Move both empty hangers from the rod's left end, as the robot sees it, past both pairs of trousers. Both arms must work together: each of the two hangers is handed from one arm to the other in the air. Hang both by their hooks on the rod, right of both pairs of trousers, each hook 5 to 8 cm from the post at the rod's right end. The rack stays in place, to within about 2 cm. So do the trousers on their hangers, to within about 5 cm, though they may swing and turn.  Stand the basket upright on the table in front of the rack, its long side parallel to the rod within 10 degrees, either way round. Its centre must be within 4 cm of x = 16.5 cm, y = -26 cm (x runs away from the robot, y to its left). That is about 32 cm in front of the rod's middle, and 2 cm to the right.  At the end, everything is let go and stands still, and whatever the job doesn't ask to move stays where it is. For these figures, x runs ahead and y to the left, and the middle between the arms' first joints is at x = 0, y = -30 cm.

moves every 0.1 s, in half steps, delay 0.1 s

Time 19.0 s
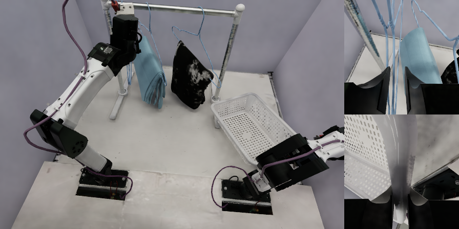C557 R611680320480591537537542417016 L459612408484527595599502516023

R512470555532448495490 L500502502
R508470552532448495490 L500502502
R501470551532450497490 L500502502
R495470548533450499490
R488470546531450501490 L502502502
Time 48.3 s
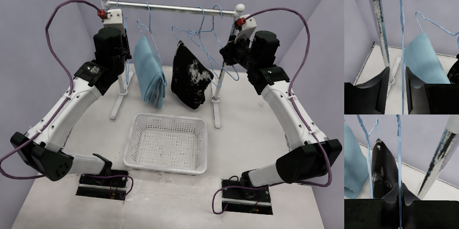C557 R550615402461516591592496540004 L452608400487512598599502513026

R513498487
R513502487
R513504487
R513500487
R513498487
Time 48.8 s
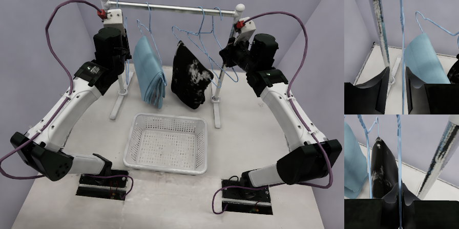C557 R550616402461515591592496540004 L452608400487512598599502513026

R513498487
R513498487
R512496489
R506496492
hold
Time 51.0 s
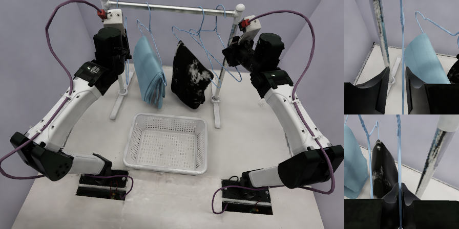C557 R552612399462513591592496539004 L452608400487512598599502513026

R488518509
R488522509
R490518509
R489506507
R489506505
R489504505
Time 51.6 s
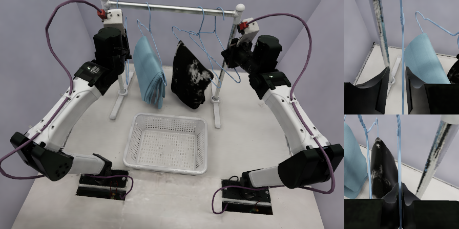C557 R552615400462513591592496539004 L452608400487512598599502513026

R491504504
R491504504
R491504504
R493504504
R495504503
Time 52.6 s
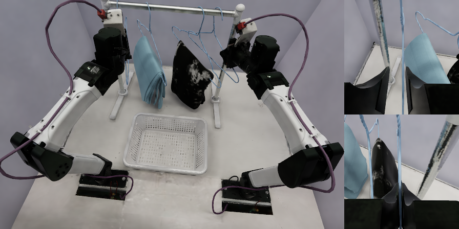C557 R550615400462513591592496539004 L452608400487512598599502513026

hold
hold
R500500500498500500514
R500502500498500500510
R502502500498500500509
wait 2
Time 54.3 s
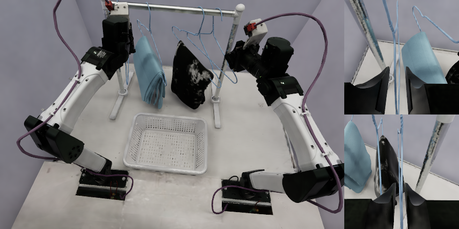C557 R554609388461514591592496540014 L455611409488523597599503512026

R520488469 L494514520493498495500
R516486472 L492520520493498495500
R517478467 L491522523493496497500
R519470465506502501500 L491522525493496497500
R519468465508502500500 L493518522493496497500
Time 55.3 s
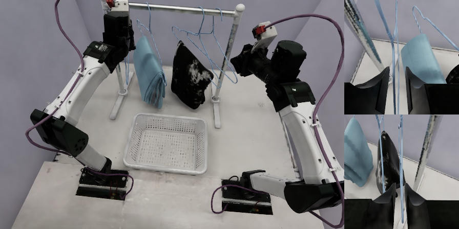C557 R557608382461516591592497540014 L454612414488526596599503512026

R510482491 L492516510495498497500
R508482492506500501500 L494512508
R506482492506500501500 L494512508
R503484493 L492512508
R499488496 L493510506
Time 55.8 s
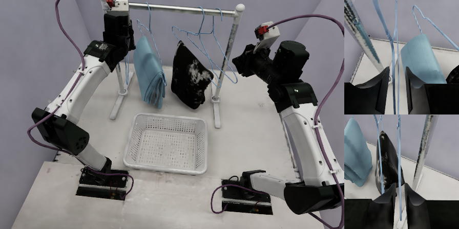C557 R558607381462515591592497539014 L454613415488527596599502511026

R498496500 L497508505
L498504502
hold
R498502502
hold
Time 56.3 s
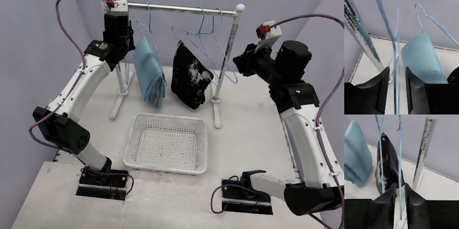C557 R558606380462514591592496539014 L453614416488528595599502512026

R499502504
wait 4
L500498500500500500475
L500498500500500500475
R500504502 L500498500500500500484
R500504502
R500504502
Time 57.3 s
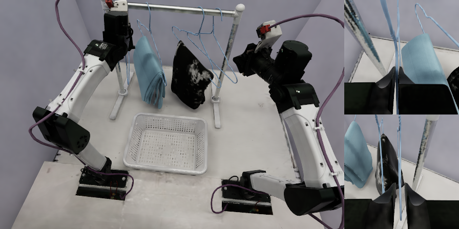C557 R558605380462513591592496539014 L453614415488528595599502512004

R500506502
R499506496498496500500 L500496498
R496506491498494500500 L499490496498500500497
R498502480498490500500 L501474494
R500500471496486501500 L500460490
R504498462496484501507 L500452482
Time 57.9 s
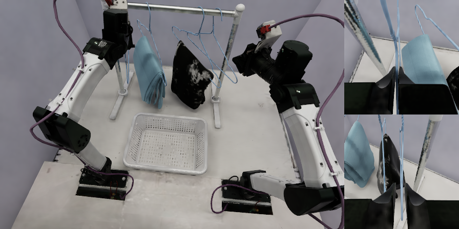C557 R557605380458513590590497542014 L453610415488528595599501512004

R504494454496484501507 L502454471498498502497
R502488446498482502509 L507462451
R499484443498482502500 L512470434497498503497
R500484445498482502506 L513480415497498503497
R498488447498482500500 L508476400500500502497
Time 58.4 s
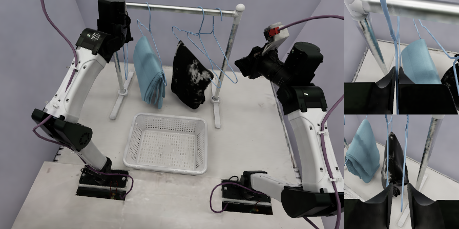C557 R559604374450513586586499550025 L457603408489529595599503511004

R496490454498484500500 L494466401506498501497
R496490454498486500500 L486464394508496500497
R496490454498486502500 L485474397504496501497
R498488455498486502500 L491490406501498504497
R500488455498486502508 L491496406
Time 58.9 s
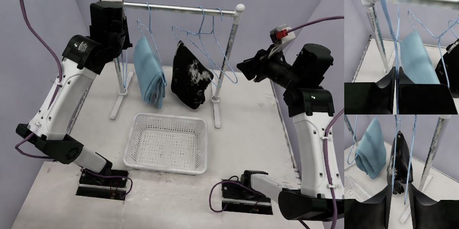C557 R560603370445512582583499556027 L457594392492524597600500508004

R498488455496486501508 L488498404499498506497
R496490456496486501505 L487496407499498504497
R496490454496486501500 L488498402501500504497
R496494454496486501500 L486500403501502504497
R496496454497486503500 L489502406501502504497
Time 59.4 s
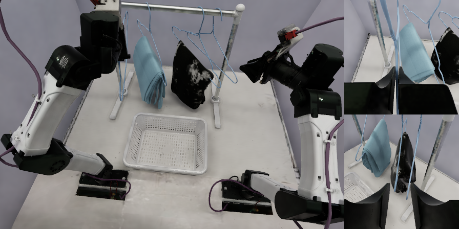C557 R561601366440512579579500561034 L460591375498522598600501502004

R494494454497486503506 L496508409501508506497
R492492455497486503506 L502514411501512506497
R491494459496486501505 L502514428501512506497
R483494461496484501500 L509518441499518506497
R477496460496482501500 L516518453499526506497
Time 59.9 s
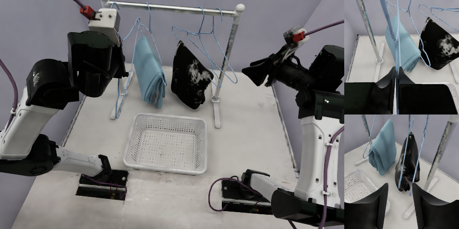C557 R561599361434511575575500566040 L465589358514519597599499486004

R471498462496478501500 L529522467500536508497
R467500462494476501500 L537522475502546508497
R463500463494474501500 L543518482501552506497
R461502466494474501500 L548514487503556503497
R460506468492472502500 L553514488503558503497
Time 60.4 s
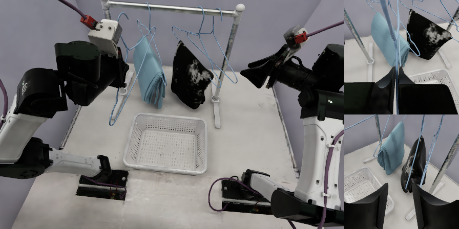C557 R557597357427509567567498574040 L468592354535521591593499465004

R458508469490472502500 L559520487503562503497
R458506469490472502500 L560522484505564503497
R459506466492472500500 L560522482505566503497
R459506464492472500500 L559518480506566501497
R459506464492472500500 L559514478506568499497
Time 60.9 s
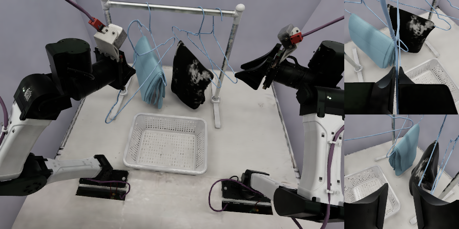C557 R551596354417510555555497583040 L473598355557524578581499441004

R459506466490472502500 L559514478508568498497
R461506466490472502500 L556514477508568498497
R462506470490474500500 L556516475510568500497
R463506472490476500500 L554518477510568500497
R461506474490478500500 L553522480508568500497
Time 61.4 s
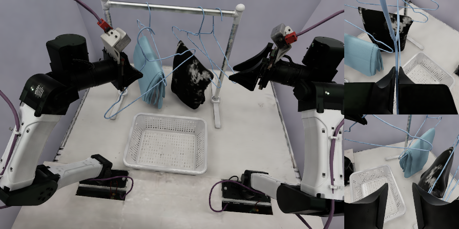C557 R544595351410510543543497590040 L479601353579524557559497419004

R462510478490482500500 L549524483506566501497
R461512480490484500500 L547526481506566501497
R461510482490484500500 L542528478508566500497
R462510486491486498500 L540528477508564498497
R465510491491488498500 L535530476506562499497
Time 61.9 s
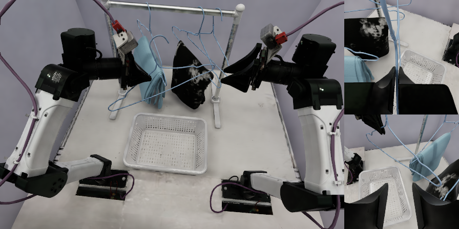C557 R537596348406510531531498595040 L486605354593524529531497405004

R466508493491488498500 L533532474504562499497
R465506491493488497500 L531532473502562500497
R465504491495488497500 L529524473503558497497
R465504491496488499500 L524518470503556495497
R465506491496490499500 L518514469501546496497
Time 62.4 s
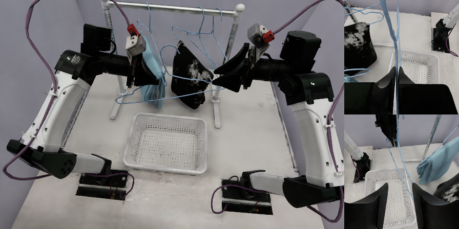C557 R530597347403511522522499597040 L492610354597525501501498400004

R466506493495490497500 L514508472501536496497
R465516498495492495500 L507506470499526496497
R464524502494496493500 L505502468499520496497
R464540504494498491500 L503498469497516495497
R464548504496500491500 L504498470495514495497
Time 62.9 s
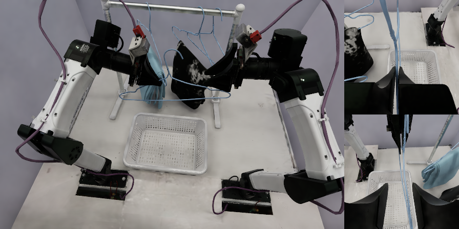C557 R523598347402513516516498599040 L493611354596526491490500400004

R473552506496502491500 L504500474495512495497
R479552507494504493500 L505500476495512495497
R484542504497504495500 L504498481495508495497
R485536499 L503500485495506497497
R488526492 L502502491
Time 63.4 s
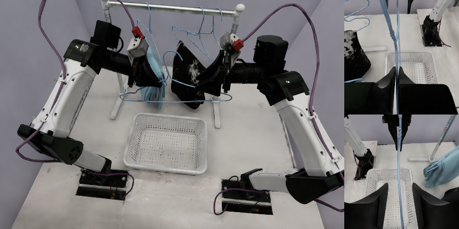C557 R519606349403517516516500599040 L493611352596524487487499401004

R491518490 L503504493
R495514487498500498500 L502504498
R496514482 L500506500
R496518480493498497500 L498506500
R498518482493500497500 L498504502
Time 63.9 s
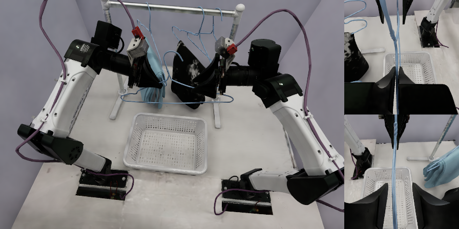C557 R517610349403517515516499599040 L494611351596523485485498401004

R500512482493500497500
R500508484
R500506484
R500506484
R502506483
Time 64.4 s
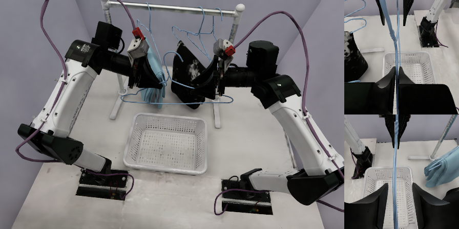C557 R517610349403518516516499599040 L494611351596523485485498401004

R502506483
R503508487
R502508491
R500510498
R500508500
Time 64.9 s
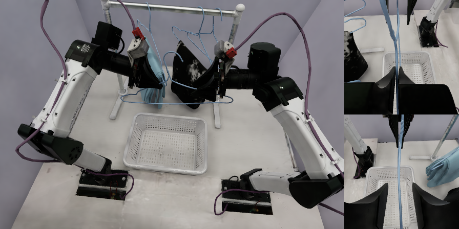C557 R517610347403518515516500599040 L494611351596523485485498401004

R498504502
R498504502
hold
hold
hold
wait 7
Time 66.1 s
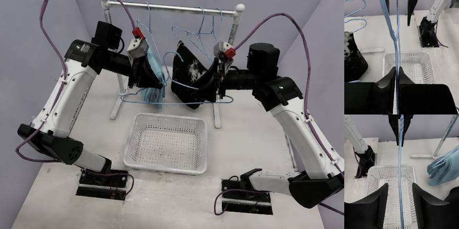C557 R517611347403519515516502599040 L494611351596523485485498401004

hold
hold
hold
R500498500502500502461
R500498500502500502461
R500496500502500502474
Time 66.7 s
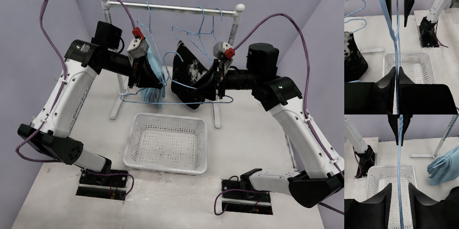C557 R517611346403519514514503599004 L493611351596523485485498401005

R502494502
R502494502
R502494502
R502494502 L502500498500500500531
R502494502 L502500500500500500531
R502494502 L500500500500500500527
R502496498
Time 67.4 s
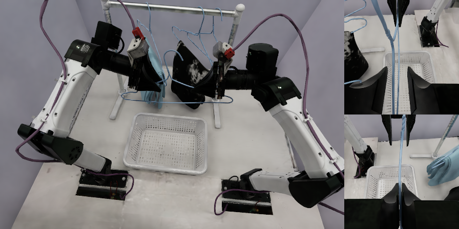C557 R517611348403518516516501599004 L493611351596523485486498401034

R501498496
R501498496
R501498496
R507498494498502500497 L500492500500498498505
R511496495498504500497 L498484500499498496505
R525496494498510498497 L496464501501492494515
R533494492499516496497 L492446500500488492512
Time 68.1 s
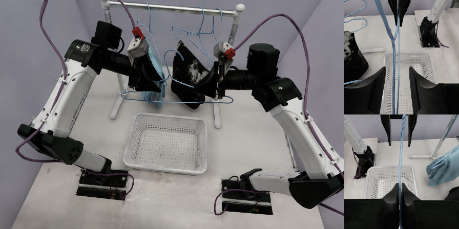C557 R517610347403518516517501599004 L494611351596523486486497401041

R552502492496524491497 L486438503502480489513
R561510488493530487497 L477438509502470491506
R574520481489532480497 L470452519503458493500
R581528476488534476497 L465470528499450496500
R585538468487534468497 L464486539496446499500
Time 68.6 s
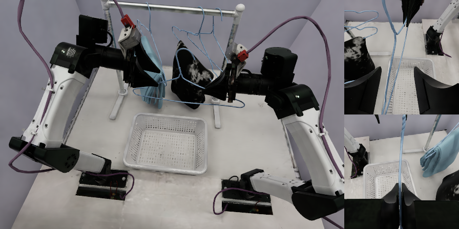C557 R528610344408523531532501595004 L490600351598518501501501400054

R588542462486532464497 L466492549494444499500
R569536468487524470497 L474496547496454501500
R570540466485524469497 L467504546496454501500
R574546465482524467497 L460508548496452501500
R565538469485520471497 L462510541496458501500
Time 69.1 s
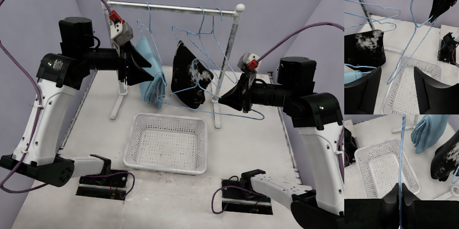C557 R541615339420540544548501587004 L485599356595518526526499404054

R573536467483524471497 L448512543498454500511
R578538466483526471497 L436518545498450500511
R588534474482534473497 L422526553498444502516
R594532479484538475497 L415528552498442502509
R590522492487542480497 L413526552498442502515
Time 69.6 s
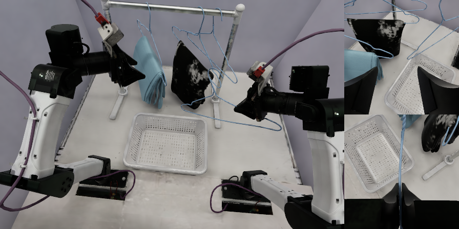C557 R556621335437554555566500575004 L473601361584520550552499414072

R587514503491544486497 L412528553498442502509
R582504518493546489497 L413528552498442502514
R580496529496546493497 L415526550500444502508
R570492537499542494497 L430522543500454502509
R566492548497540497497 L442514536502462502500
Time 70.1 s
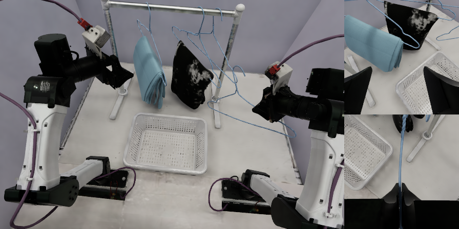C557 R571622338460560570586498551004 L459606367564523573576498435088

R554494555497534497497 L463508527502474502500
R547494563497528497497 L476504522502482500500
R535494564495520497497 L484502518504488499500
R523494565495512495497 L487502515504490499500
R509494568495504495497 L487502515504492499500
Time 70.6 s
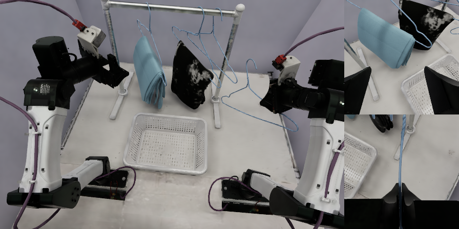C557 R579623347472564572593499537004 L456607369558524578580499440090

R495494567495498495497 L489500513504492499500
R485488569500494498497 L490500510502494500500
R480480572502492500497 L494498508
R471468578511490502497 L497498503
R465460582515490503497
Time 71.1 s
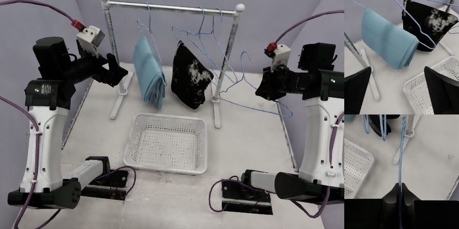C557 R576623359469566569591499542004 L454607371555523580582499443090

R473466563515492503497
R476462557515494505497
R479462552517496504497
R473458553518494506497
R477466544515494505497
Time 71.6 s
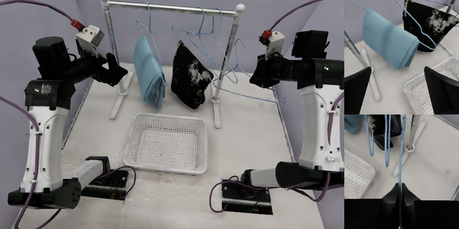C557 R571618368465560572589498545004 L454607371555522580582499443090

R480470539513496505497
R481472535512496506497
R479472534512496506497
R479472534512494506497
R480476531512494506497
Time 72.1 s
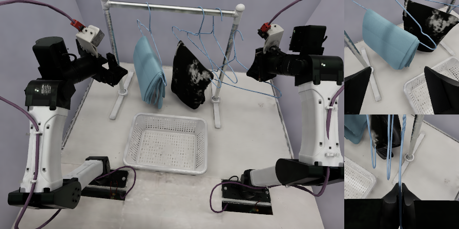C557 R569614372463555575589497546004 L454607371555522580582499443090

R481478527511494504497
R481478527511494504497
R479478525509494504497
R483482522507494505497
R486486520505496503497
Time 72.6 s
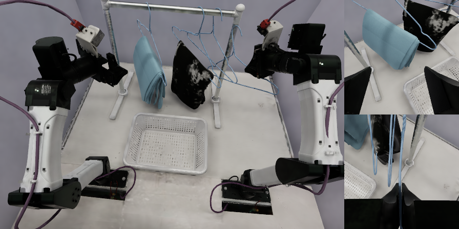C557 R567613375462552576589497546004 L454607371555522580582499443090

R488488517505496503497
R489488515504496501497
R489488515504496501497
R491488514504496501497
R492490512
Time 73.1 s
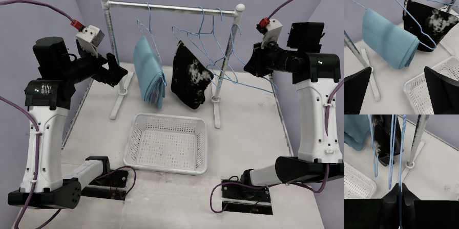C557 R566612376461551577588497547004 L454607371555523580582499443090

R495494507
R497496503
R498496498
R498498498
hold
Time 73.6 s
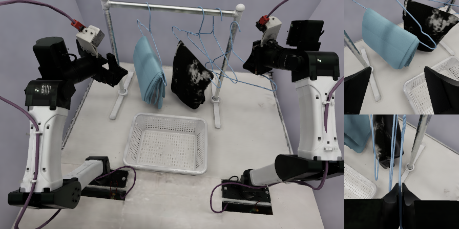C557 R566611377460550577588497548004 L454608371555523580582499443090

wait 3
R500508508498502498497
R498516517495502495497
R487528540490504494497
R481538562488504492497
R475534578493506495497
R474526586497506497497
